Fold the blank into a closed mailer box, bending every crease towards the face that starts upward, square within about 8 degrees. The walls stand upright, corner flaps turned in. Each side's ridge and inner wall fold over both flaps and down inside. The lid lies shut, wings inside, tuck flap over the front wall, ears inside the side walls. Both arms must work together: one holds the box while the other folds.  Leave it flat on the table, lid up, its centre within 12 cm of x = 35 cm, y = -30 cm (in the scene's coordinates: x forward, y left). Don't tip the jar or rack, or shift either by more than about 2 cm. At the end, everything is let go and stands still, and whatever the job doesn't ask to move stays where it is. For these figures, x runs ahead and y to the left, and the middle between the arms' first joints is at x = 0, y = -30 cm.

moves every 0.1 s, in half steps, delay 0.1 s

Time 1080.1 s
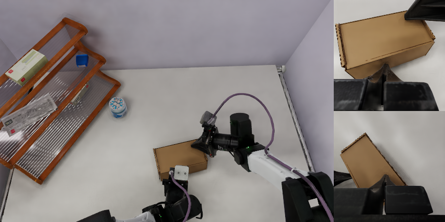C562 R524712328413543526537520591000 L513721304512535593599494490000

L500492506502494502500
L500492506502494502500
L500494506502492502500
L500494506504494502500
L498496504502494500500
hold
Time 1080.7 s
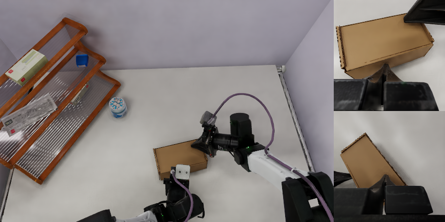C562 R524712328413543526537520591000 L513720305510534593599495491000

hold
hold
hold
hold
hold
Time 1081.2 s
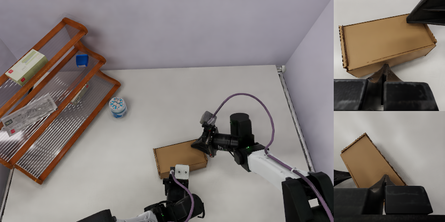C562 R524712328413543526537520591000 L513720305508534594600496493000

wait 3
L502500502
L502502504
L502502506
L502502506
L502504508
L502504510
L502502510
L500502510
L502500510
L502500510
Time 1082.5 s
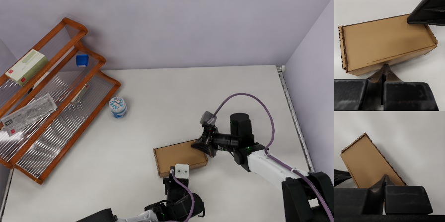C562 R524712328413543526537520591000 L513721306508534594600496494000

L502500510
L502502510
L502502510
L502502510
L501502512
L500500500500500500500
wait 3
L500500496
L502500492500502500500
L505498486
L503498486498504500500
L501494476
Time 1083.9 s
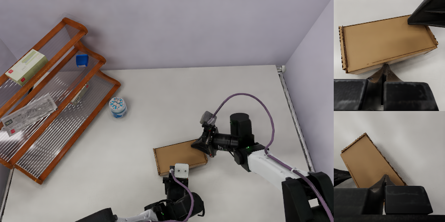C562 R524712328413543526537520591000 L513721306507534594600495494000

L499490468
L498486464
L496480466
L491476472
L487478481
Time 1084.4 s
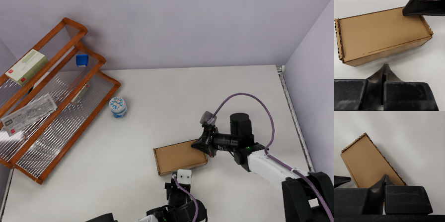C562 R524712328413543526537520591000 L514721301509535593600496492000

L485480481
L485482481
L485482477
L485482475
L485484481
